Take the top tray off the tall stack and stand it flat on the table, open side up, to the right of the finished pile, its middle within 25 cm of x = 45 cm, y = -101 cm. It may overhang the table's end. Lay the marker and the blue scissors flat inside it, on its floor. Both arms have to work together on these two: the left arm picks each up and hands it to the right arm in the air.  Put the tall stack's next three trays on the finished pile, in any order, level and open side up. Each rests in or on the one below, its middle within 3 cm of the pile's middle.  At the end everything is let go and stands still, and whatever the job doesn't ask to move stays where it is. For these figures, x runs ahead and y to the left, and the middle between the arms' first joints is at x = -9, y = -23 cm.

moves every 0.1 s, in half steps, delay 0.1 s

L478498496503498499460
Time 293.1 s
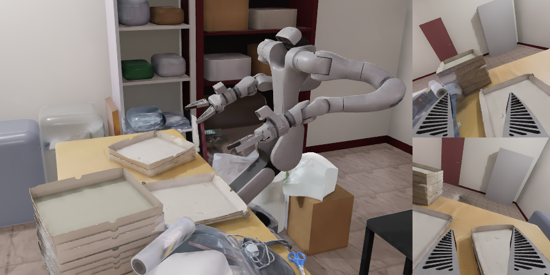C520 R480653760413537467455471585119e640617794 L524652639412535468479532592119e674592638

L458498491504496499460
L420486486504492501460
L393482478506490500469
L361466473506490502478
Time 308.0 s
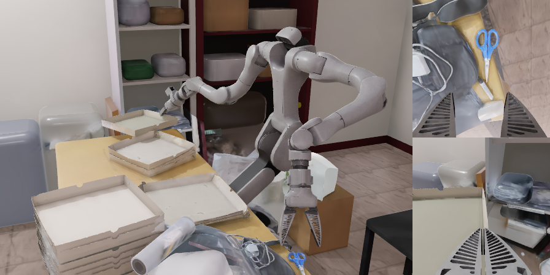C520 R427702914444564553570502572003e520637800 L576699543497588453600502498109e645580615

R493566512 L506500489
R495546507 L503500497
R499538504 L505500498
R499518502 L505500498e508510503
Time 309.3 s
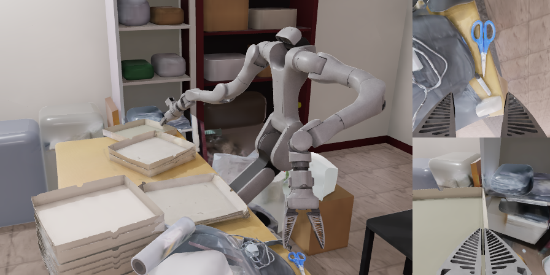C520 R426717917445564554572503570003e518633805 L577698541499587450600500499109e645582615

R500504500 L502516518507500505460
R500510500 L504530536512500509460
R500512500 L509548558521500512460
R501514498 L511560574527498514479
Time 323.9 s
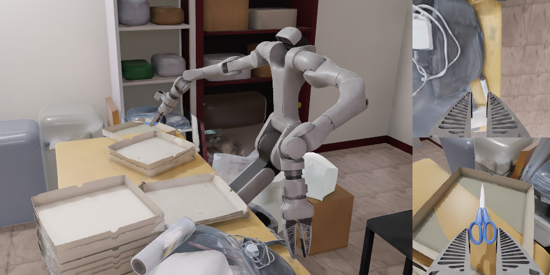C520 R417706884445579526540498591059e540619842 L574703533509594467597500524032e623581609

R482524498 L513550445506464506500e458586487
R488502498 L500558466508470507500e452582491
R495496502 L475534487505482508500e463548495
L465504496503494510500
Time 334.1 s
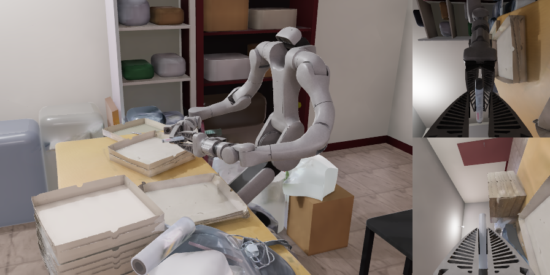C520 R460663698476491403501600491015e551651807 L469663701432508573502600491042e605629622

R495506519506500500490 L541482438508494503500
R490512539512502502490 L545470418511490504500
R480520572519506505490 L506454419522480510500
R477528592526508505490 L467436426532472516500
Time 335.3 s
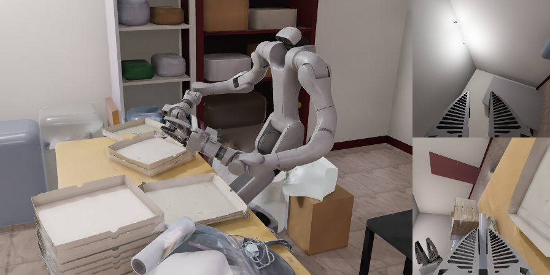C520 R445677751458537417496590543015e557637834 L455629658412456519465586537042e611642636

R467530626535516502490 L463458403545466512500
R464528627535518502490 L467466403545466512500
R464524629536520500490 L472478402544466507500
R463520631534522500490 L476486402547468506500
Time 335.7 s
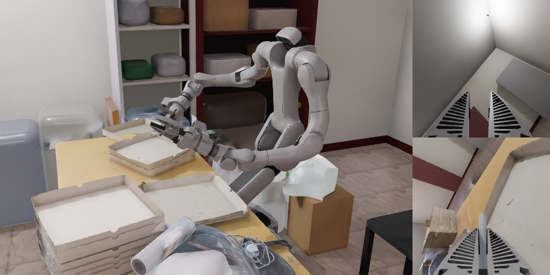C520 R438682777449555434501577564015e559631840 L448623639415450485449570550042e605650648

R466512630532522499490 L478496409547470504500
R468510629530522498490 L477502417549472501500e449512558
R470504630530524498490 L475514427550474497500
R471502632530524498490 L476520438548476496500
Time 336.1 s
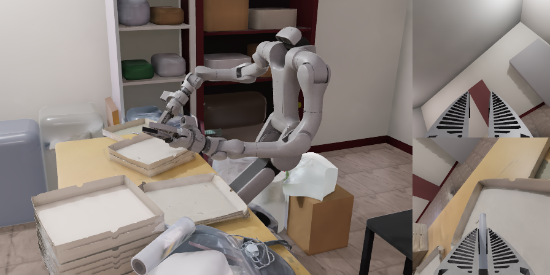C520 R431685804441569458513560579015e560627843 L443624621422460452438552558042e596653661

R474500631529524498490 L473534450550480492500
R476500636527526497490 L471542457553484489500
R479500641527528495490 L469548474552488487500
R481502640527528495490 L469552487550490484500e435478525
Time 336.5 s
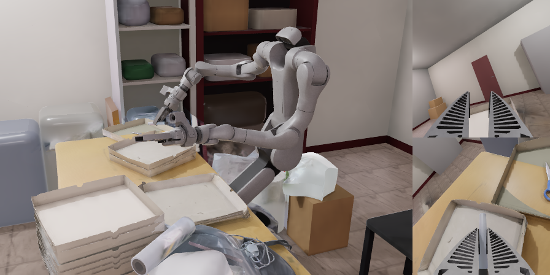C520 R427686830438577483529542586015e559624845 L438632612428485432432535565042e585652672

R484500639527528495490 L466552507552496480500e433474510
R486500639525528494490 L463544519549500477500
R491506637524528494490 L462542539545508476500
R494506638524530494490 L458542557545514476500e429458491
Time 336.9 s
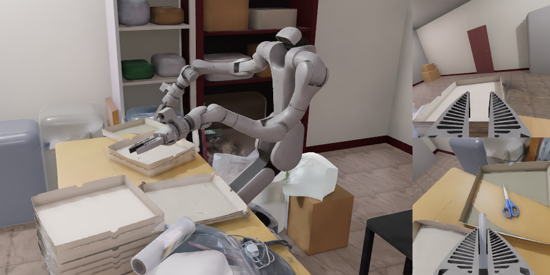C520 R425688858442581509547524585015e555621846 L432645613430521432435521573042e572647676

R497506637524530492490 L450544554543516475500e422448468
R496504639524532492490 L444540537539518474500
R491516635523530496490 L436536483526512482500
R485528629520528497490 L429524444513506492500
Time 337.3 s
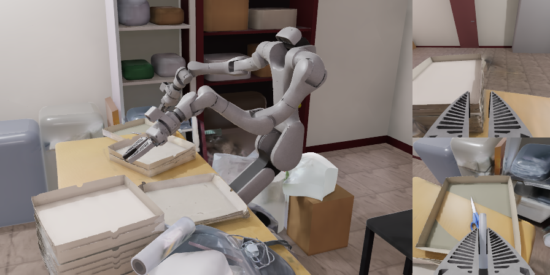C520 R427693885453581534565506575015e547619844 L423656621430551450447508584042e559638671

R476550589511518500490 L444514433
R462556557504510506490 L458504444e482464438
R467554526500504506490 L479500471e495480456
R474544512 L497496478
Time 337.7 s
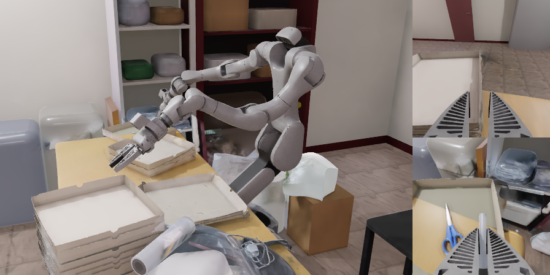C520 R425706901459579545572498569015e537622838 L413660612430555454449505586042e552629661

R483518507 L500496494
R489502500
R493496502
R497498503
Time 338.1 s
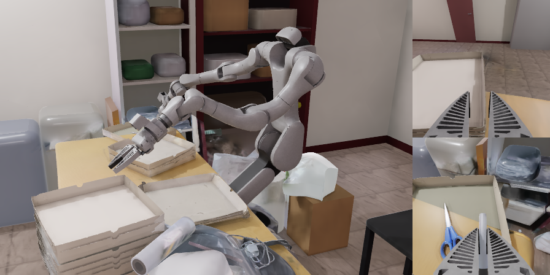C520 R423711902458579545573500568015e533624834 L413660610430554454448506585042e552629659

R497498503
R497498503
hold
hold
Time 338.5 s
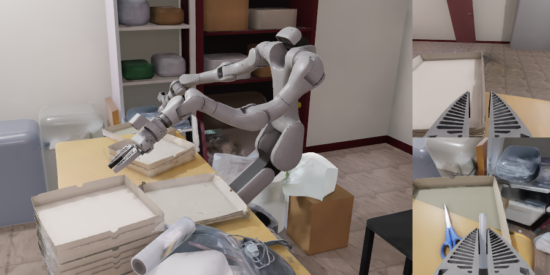C520 R422710902458579545573500568015e533624834 L413660610430554454448506585042e551628658

hold
hold
R500520500 L486516493500500500488
R500540500 L471532485500502500488
R499548497 L469542485500502500494
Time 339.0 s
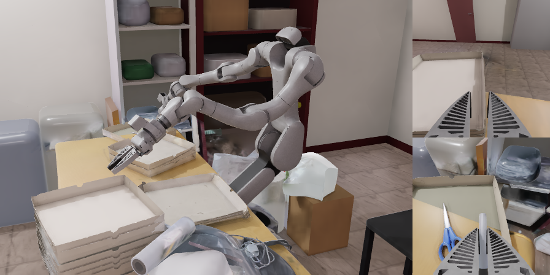C520 R423713902458578545573500569015e532624833 L411662609430554454448506585033e551627658

R497544497 L474544484
R495534496 L482542491
R495526496 L489536494
R497512497500502500516 L494518498500500500471
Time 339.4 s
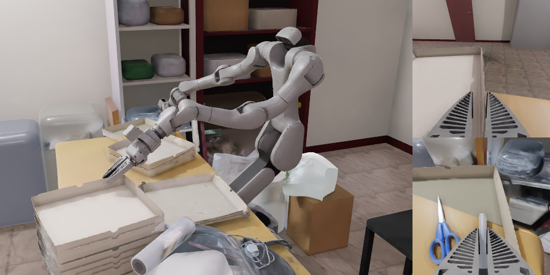C520 R423722902458579545573500569015e529627828 L407671607430554454448506585029e549624655

R497502497500502500516 L498506499500500500471
R498498499500500500515 L498498499499500502489e503498491
Le503498491
L503502492
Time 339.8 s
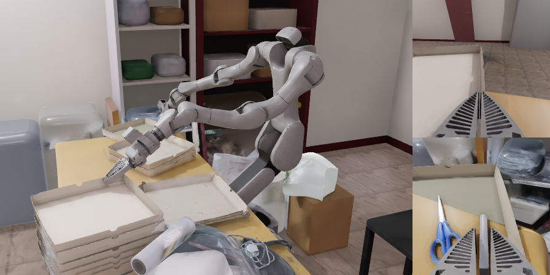C520 R422722902458579545573500568030e527627826 L406672607430554454449506586003e549624654

L503502497
hold
hold
hold
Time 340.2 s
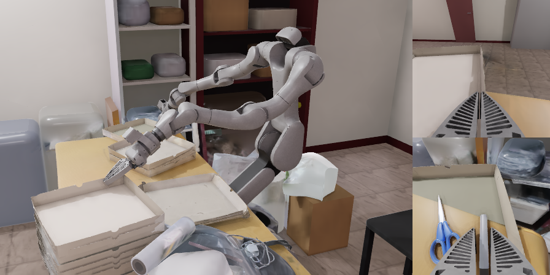C520 R422722902458579545573500568030e527627826 L406672606430554453448506585003e549624654

hold
hold
hold
hold
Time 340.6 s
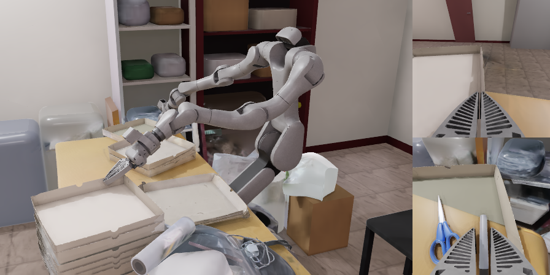C520 R422722902458579545573500568030e528627827 L406672607430554454448506585003e549624654

R502482501 L501480498
R502460501 L501458498
R501434498 L512452530500506500498
R503420497 L524454564500512500498
R510408484 L541484604501520498498
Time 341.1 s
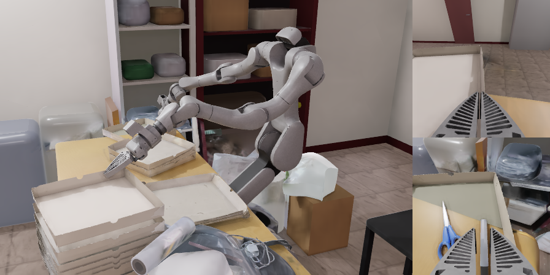C520 R422713902458579545573500568030e532625832 L408664610428553455450507587003e551626655

R515402471 L550504627503526499498
R524400451 L556514633503526499498
R531400439 L557514629501524498498
R531414439e540478530 L555514629501524498498e555542507
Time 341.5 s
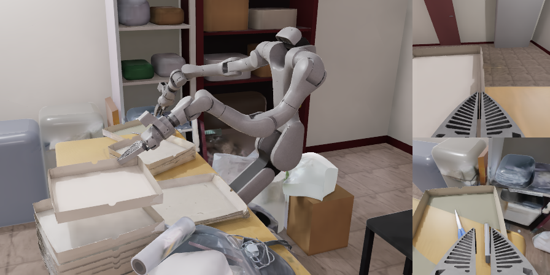C520 R424690894457578545574501568030e541618842 L416662635422553468466506594003e560637660

R529426444e536430547 L555512629501526498498e552536502
R520442456 L558510615499524497498
R520456475505500498500 L557510623501524498498
R517486487 L556510627500526500498
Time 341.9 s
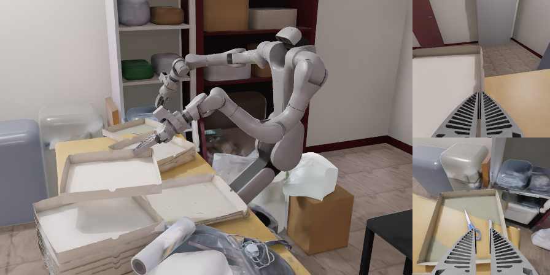C520 R427674884457578544573502568030e547607850 L427663661418554482483506598003e569644662

R516510497502500494500 L556510627500528500498
R507506498 L557510625501528498498
L557508625501528498498
L555508624501528498498e523508489
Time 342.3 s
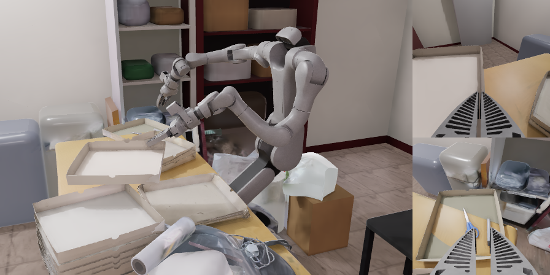C520 R429674883458579546573499568030e548602851 L437664688416554499503506600003e576648663

R499496497 L553512624500528500498e518504485
L550520614498528499498
L546524619500528500498
L545528623500530500498
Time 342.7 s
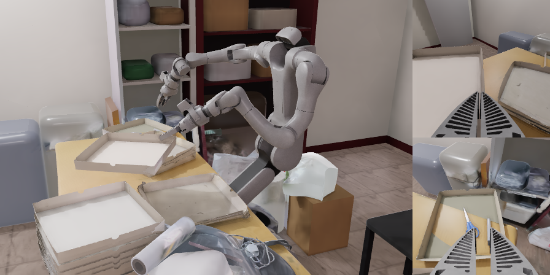C520 R430674883458579545573500568030e548602851 L448667714418554516523506597003e580649662

L545532623500530500498
L542534618500530500498
L540534619500530500498e481486476
L536532617499530502498e469480480
